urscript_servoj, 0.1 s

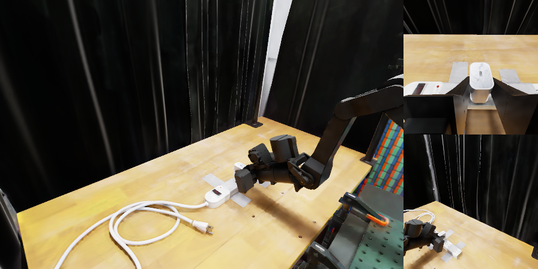R joints -2 133 52 55 -3 -2, 511 -14 68, 89 1 -45, 1 -100 1, 22. Camera 150 508 513, 65 -61 -45, -67 -74 3
servoj([-0.0421, 2.3242, 0.9018, 0.9561, -0.0466, -0.0262])
rq_move(188)

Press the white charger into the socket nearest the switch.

servoj([-0.0432, 2.3527, 0.9019, 0.9782, -0.0468, -0.0272])
rq_move(221)
